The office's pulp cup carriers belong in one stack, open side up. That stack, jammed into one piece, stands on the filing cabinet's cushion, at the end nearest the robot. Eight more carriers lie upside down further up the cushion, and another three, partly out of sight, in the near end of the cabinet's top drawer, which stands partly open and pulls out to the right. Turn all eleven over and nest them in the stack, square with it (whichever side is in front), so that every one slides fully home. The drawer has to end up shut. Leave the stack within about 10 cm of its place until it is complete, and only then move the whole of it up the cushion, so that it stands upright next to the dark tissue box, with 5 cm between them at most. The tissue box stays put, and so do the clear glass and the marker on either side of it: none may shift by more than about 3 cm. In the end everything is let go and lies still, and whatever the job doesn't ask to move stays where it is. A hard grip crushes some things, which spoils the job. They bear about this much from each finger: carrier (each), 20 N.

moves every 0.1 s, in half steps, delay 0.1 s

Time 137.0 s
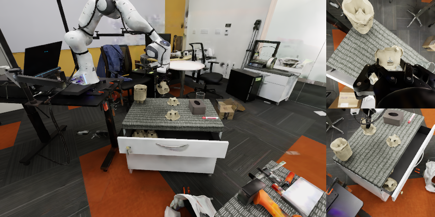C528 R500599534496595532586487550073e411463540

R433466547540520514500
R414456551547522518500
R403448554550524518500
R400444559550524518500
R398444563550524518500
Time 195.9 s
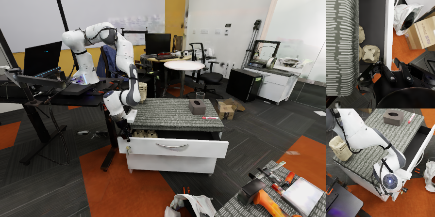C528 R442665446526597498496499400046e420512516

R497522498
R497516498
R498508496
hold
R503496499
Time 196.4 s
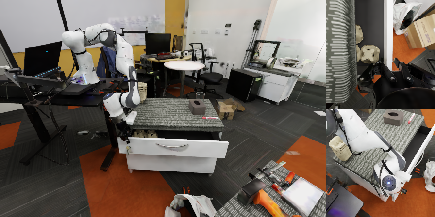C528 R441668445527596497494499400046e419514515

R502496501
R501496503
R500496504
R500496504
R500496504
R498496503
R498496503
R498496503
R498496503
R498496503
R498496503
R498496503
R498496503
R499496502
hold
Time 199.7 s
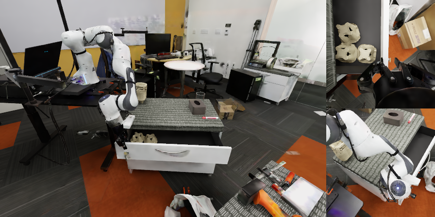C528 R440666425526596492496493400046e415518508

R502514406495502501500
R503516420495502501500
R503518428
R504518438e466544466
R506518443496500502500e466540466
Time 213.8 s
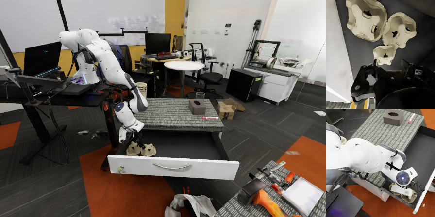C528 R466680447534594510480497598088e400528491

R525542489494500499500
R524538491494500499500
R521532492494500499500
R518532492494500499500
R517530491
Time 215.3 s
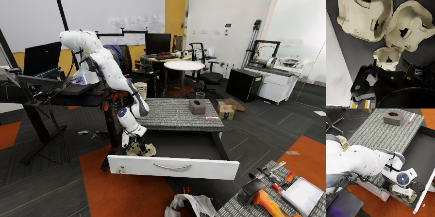C528 R470688446535593508480499598088e400541496

R505508499
R503504499
hold
hold
R499498497
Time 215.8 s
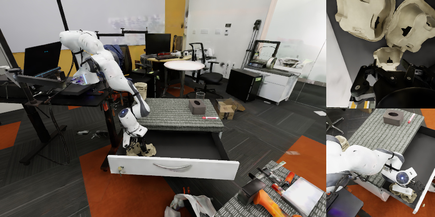C528 R471690446535593507479501598088e400543497

hold
hold
hold
hold
R500498500500500500483
R500496500500500500483
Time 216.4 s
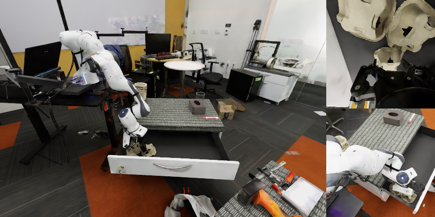C528 R471689446535593507480501598085e400543497

R500496500500500500486
R500496500500500500495
hold
hold
R501494498
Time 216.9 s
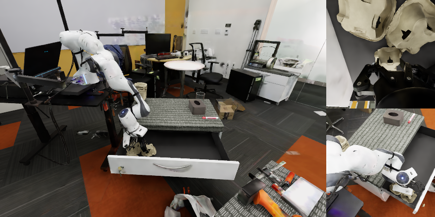C528 R471689446535593506480501598072e400542497

R504492498
R501484498
R501476498
R499462502
R494452506
R491430507
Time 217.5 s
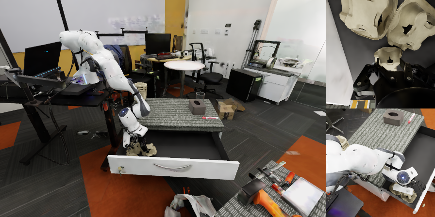C528 R472687445535593506480501598072e401539496

R490410508
R490376513
R488348516
R486328520
R481318524
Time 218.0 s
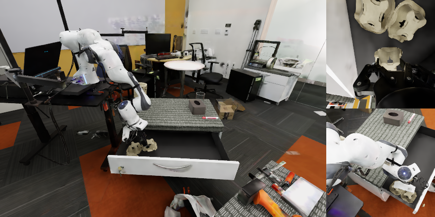C528 R474669443536593505482502598072e403522493

R477362528503496502500
R472364532503496502500
R471362534502496504500
R473348530
R477330528
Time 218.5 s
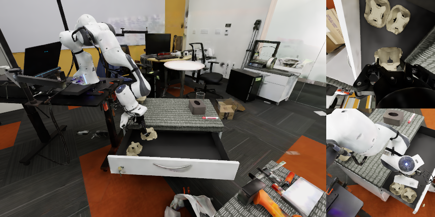C528 R474645443536593505481502598072e402498492

R477370528520542505500
R474414529537586508500
R476458530549618511500
R479486527555634514500
R487496522557640513500
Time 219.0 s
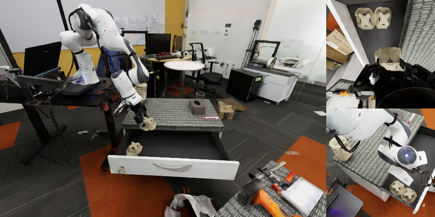C528 R472629444536593506532481593072e402482497

R493494517557644513500
R488464551553604517500
R483434585551564521500
R478406617550534522500
R469390632550518525500
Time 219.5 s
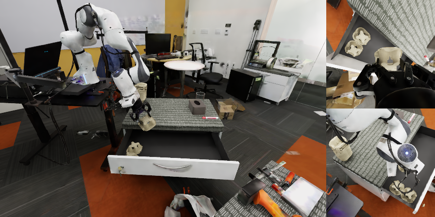C528 R472625452532593516582464545072e406478505

R461386642550510525500
R453390647550508525500
R453414623541506522500
R458436596529504517500
R463456571520502514500
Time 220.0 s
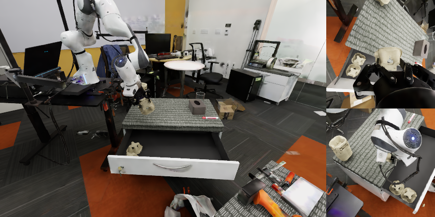C528 R469608474524588542588463528072e402465512

R468470555514500511500
R474476545510500511500
R478478538508498510500
R480478534507498509500
R480478530508498507500
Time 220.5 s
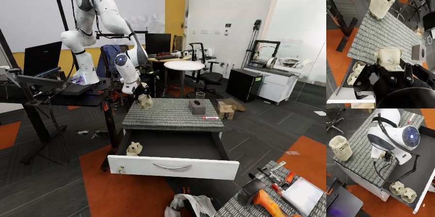C528 R467605481521585548590464524072e401462513

R480478530508498507500
R479478527506498506500
R481480524503496506500
R482484519501496505500
R484486516501496505500
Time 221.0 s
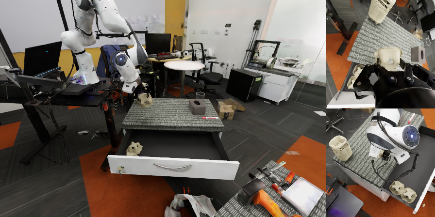C528 R466603483520584551591464522072e400461513

R485488514
R483488513
R484488511
R488490509
R493492508
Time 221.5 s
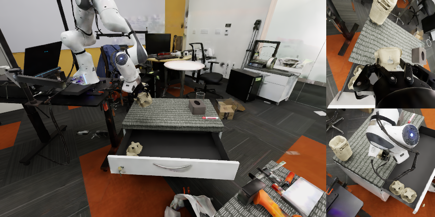C528 R465602485518584552591466523072e400460514

R495496504
hold
hold
hold
hold
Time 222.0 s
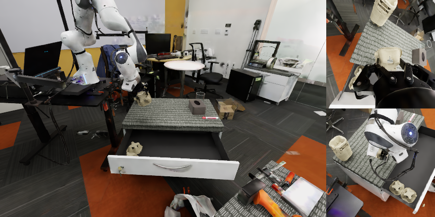C528 R464601485518584552591466523072e399459515

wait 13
R498488527510502503500
R495474553518504508500
R490462576526506511500
R493464563521504508500
R489458570523504509500
R484452579526506511500
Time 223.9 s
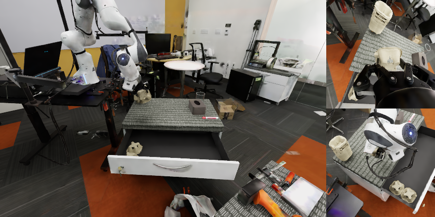C528 R463598495514578561593468518072e399458515

R480448593530508513500
R484456574523506509500
R484456579523506509500
R483454585524508510500
R483452597531510511500
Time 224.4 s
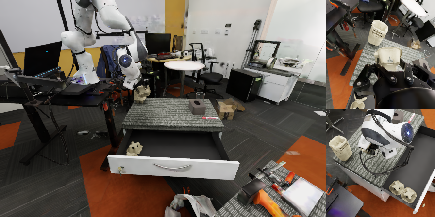C528 R460593508510568573596474512072e398457516

R487458578524508507500
R490460580524510507500
R491458585528512507500
R491454599532512509500
R494462578524512507500
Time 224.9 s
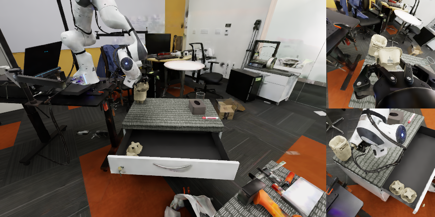C528 R457588523506556583598480506072e397456517

R493464579525512508500
R492462584527512509500
R490460596532514509500
R495466576524512507500
R494470578525512508500
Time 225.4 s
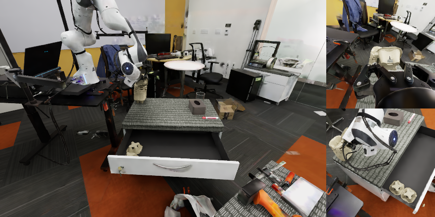C528 R454584538506543590599486501072e397455518

R493470582527512509500
R494472594531514511500
R496478574525512508500
R495486576527512509500
R494490580529512510500
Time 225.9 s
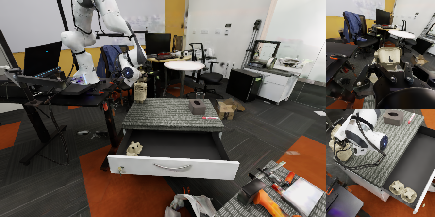C528 R452581552506530595600492496072e399456519

R495494592532514512500
R500496572526512511500
R500508567532514512500
R502516564539514516500
R505530547532514512500
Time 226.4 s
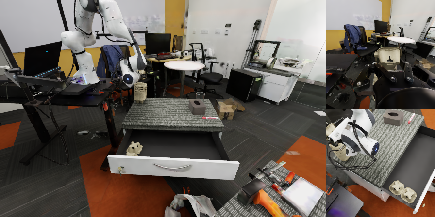C528 R449582567507513599600501493072e403462518

R511544525523512509500
R519540507515510502500
R524530498511510497500
R525516496508508495500e513530489
R524508498506508494500e509520493
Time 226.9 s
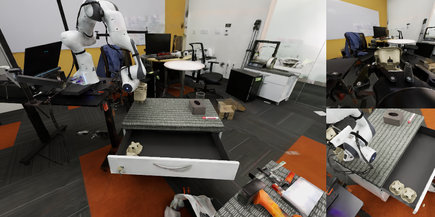C528 R447590570509506599599508491072e408471515

R524502498505508496500
R522500499503508495500
R519498500503508495517
R517496498503508495517
R516496500503506495514
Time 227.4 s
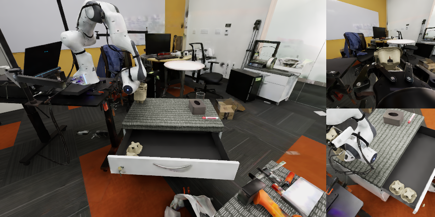C528 R448591570509505599599507490083e409473514

R516496500503506495506
R512498500502506497500
R507500500
hold
hold
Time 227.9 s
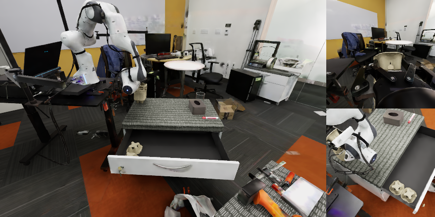C528 R450591570512504599599506488088e409473514

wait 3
R499510490497500501500
R498524483495500501500
R498534476490498501500
R495544474487498502500
R493550473487496502500
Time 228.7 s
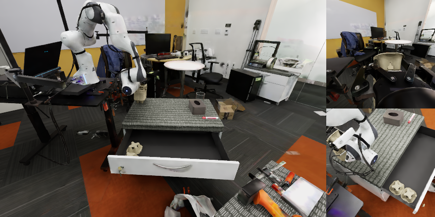C528 R450593567514506599599506486088e409474514

R492554474486496501500
R489544480487494502500
R489534484490494501500
R488524481493492500500
R488518477495492501500
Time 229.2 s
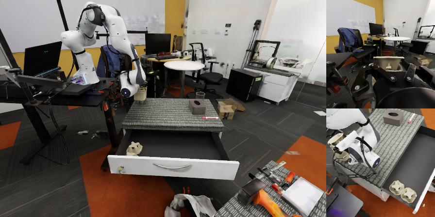C528 R450599563515510598599506484088e410477512

R485514463495492501500
R483510453497492501500
R483504439497494501500
R486500429499494502500
R493490426499494502500
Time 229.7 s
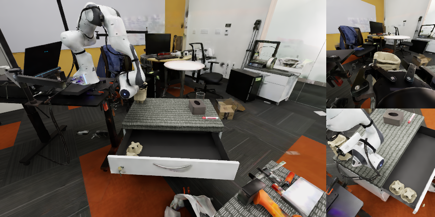C528 R450600555515512598599504485088e409478510

R501482431501494503500
R504482446500492504500
R516466449500492507500
R526450448499492506500
R521458461499492506500
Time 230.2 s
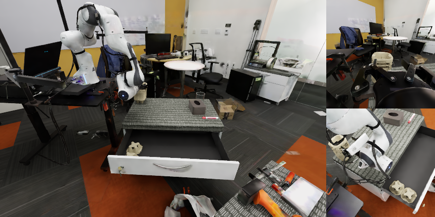C528 R453596543515511598599503485088e407478507

R508468475499492506500
R495482488499494506500
R488490497499494506500
R487494499499494506500
R487494499499494506500
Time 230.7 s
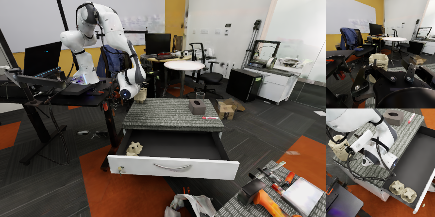C528 R455593540514511598599503486088e407477507

R489492498497496505500
R495492497
R498492499
R500496500
hold
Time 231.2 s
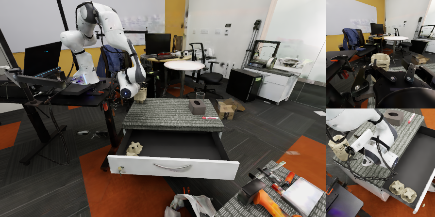C528 R454592539512512599599506488088e406476507

R497502505
R497502505
R498502503
hold
hold
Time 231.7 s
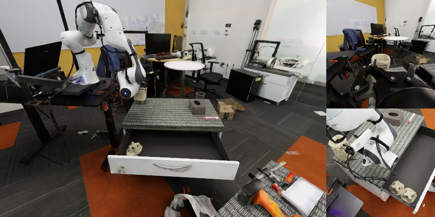C528 R454592540512512599599506488088e406476507

hold
hold
hold
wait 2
R502502501495494453500
R502502501490488406500
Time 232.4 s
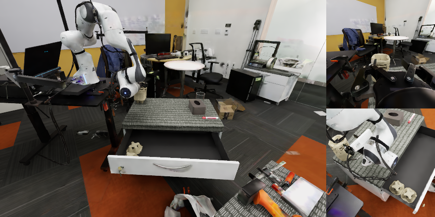C528 R454592540512513598599501488088e405475506

R496508472482482413500
R489514440478478438500
R489516419475478464500
R492522407471478474500
R494532404470478480500
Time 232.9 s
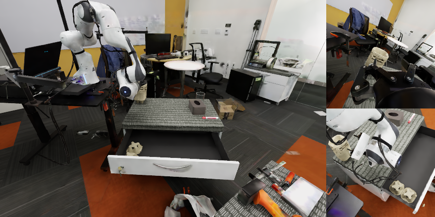C528 R452594531507522597592462502088e404474504

R493538410471478483500
R492546412472478484500
R491552413472476484500
R491554416471476485500
R491562416471476485500
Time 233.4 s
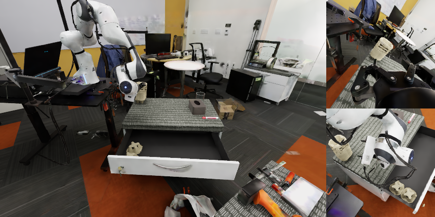C528 R450599515500541591587455521088e403474503

R491566416471476485500
R492568419473476487500
R492572419472474488500
R490574418470474487500
R493574422472474488500
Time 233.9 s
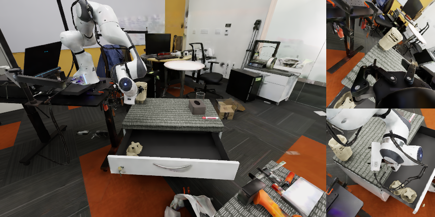C528 R448608499495558582579452538088e403476503

R493574422472472488500
R492574419469472489500
R493574422471474490500
R491574420471474490500
R491576420471472490500
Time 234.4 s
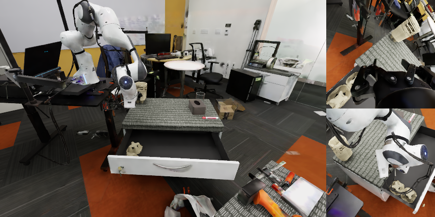C528 R446619485492573568569455556088e405479503

R490574422471474490500
R490576422471472490500
R491576420469472489500
R492574423471474490500
R492576423471474490500
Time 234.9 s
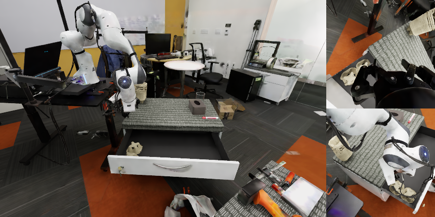C528 R445629470492585551558462572088e406483502

R491578420470472492500
R492578423470472492500
R492578423470472492500
R493580422470472492500
R494578424471474490500
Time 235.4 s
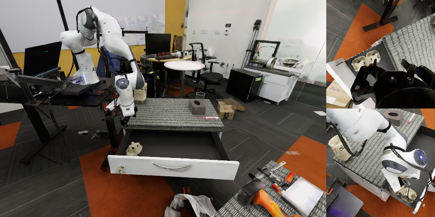C528 R443640456494594533546474585088e408488501

R493580422471474490500
R495584423472474488500
R498582425472476488500
R501586427473478487500
R503588428474478485500
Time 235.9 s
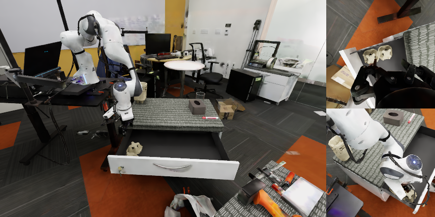C528 R440651442497599512532490594088e408496499

R505586433476480486500
R506572450484484488500
R508566458486486489500
R511560465487486490500
R513556470489488491500
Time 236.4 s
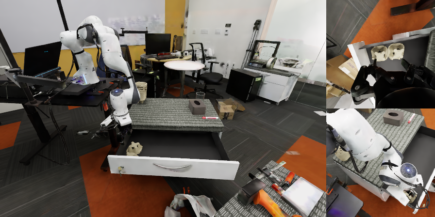C528 R439660433503600499523501597088e406504495

R510554476491488492500
R509550477492490493500
R508548482492490493500
R507544483494492494500
R506544485494492494500
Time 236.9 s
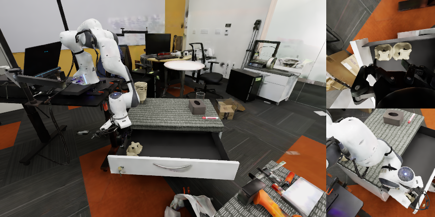C528 R440665429506600493519506598088e405509493

R506542485494492494500
R507542488496494495500
R504536493498494496500
R505532496
R505528499
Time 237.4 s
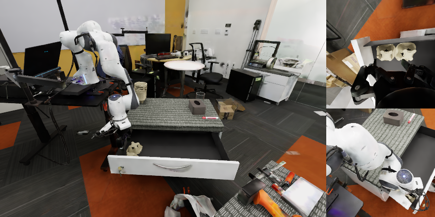C528 R440667427508599490517509598088e404513492

R504526500
R504526500
R503528502
R503524502
R502518501
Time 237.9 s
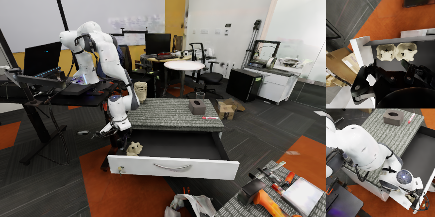C528 R440669427509599490516509598088e403514491

R503510499
hold
hold
R500496500
R499496502
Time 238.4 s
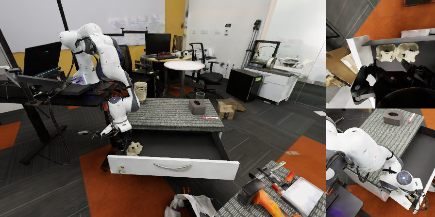C528 R441671426509599490515509598088e403517492

R498496503
R498496503
R496496502
R496496502
R496496502
R496496502
R496496502
R497496501
R497496501
R497496501
R498496503
R498498503
R498498503
R498500503
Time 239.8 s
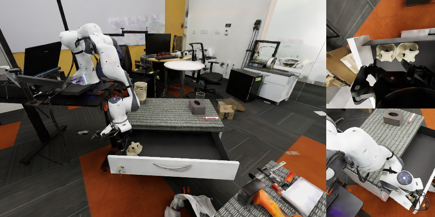C528 R441670427509599490515508598088e403516492

hold
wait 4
R497516501
R492534502497502501500
R490550501
R489566498
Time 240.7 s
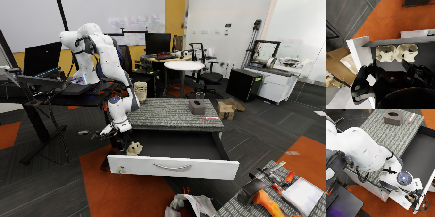C528 R439672428508599491515508599088e403518492

R496574491494504499500
R504574481492504498500
R507564476492504498500
R509556473490504497500
R512550472492504498500
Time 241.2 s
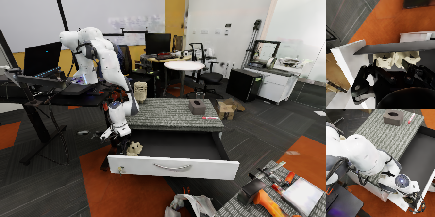C528 R437681429507599491515507599088e402525492

R512546475492504498500
R513540478492504498500
R511540481494502499500
R512540484494502499500
R511538486494502499500
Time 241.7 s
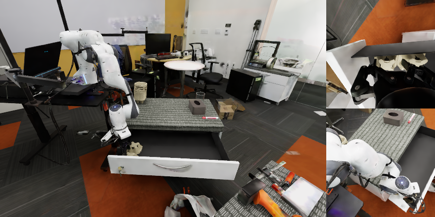C528 R438685427508599490516509598088e401530493

R510536487
R510532487
R509528489
R509524489
R508520491
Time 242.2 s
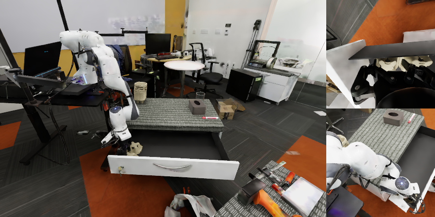C528 R438687427508599489517510598088e401534494

R508520491
R507518492
R507516492
R507512492
R507506492
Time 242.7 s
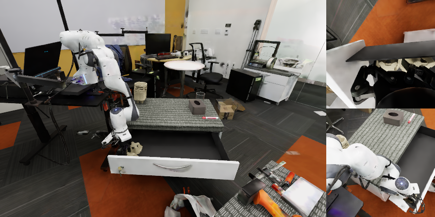C528 R438690427508599488517511598088e400536495

R504500493
R503496495
R501496498
R498496499
R497498501
